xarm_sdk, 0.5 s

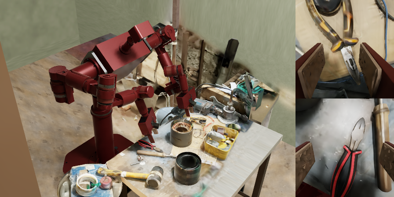R 538 -90 76, 31 15 -94, 46 -89 1, 68. L 539 235 54, 28 4 -96, 11 -99 -1, 35. Base. Camera 1452 -1155 1283, -55 61 -56, 74 67 0
right.set_servo_cartesian([538.1, -90.1, 76.2, 179.5, -20.1, 27.3])
right.set_gripper_position(779)
left.set_servo_cartesian([539.3, 235.4, 54.1, -179.4, -16.7, 6.4])
left.set_gripper_position(402)
base.move(0.0, 0.0, 0.0)

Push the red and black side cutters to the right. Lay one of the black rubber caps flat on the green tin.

right.set_servo_cartesian([546.7, -65.9, 138.1, 180.1, -22.0, 61.6])
right.set_gripper_position(845)
left.set_servo_cartesian([567.7, 257.5, 68.9, -179.2, -15.3, -27.7])
left.set_gripper_position(560)
base.move(-0.1, 0.0, 0.0)
